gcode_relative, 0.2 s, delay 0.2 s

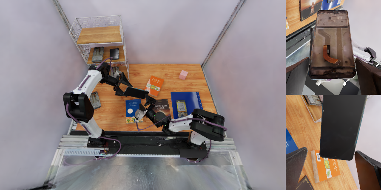R 245 21 181, 75 66 3, 35 -43 83, 83. L 293 123 240, -4 -86 -51, 33 -49 81, 76. Camera -114 11 864, 51 2 -86, 2 -100 -1

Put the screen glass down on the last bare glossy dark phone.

T1 G91 G1 X12.8 Y1.5 Z15.0 A3.8 B1.2 C7.5 S84.0
T2 G91 G1 X2.7 Y7.1 Z3.4 A5.2 B-5.7 C2.2 S61.6
